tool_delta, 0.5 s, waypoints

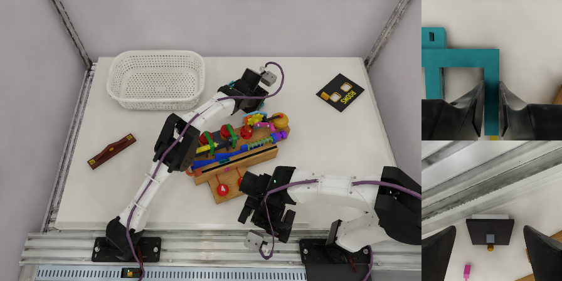R 159 924 270, -9 97 -21, -90 1 43, 90. L 158 939 687, 50 71 50, 72 -1 -70, 18. Camera 958, -1 86 50, 100 1 0

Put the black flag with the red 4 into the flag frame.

R500499518501500501501 L502502499500500500486
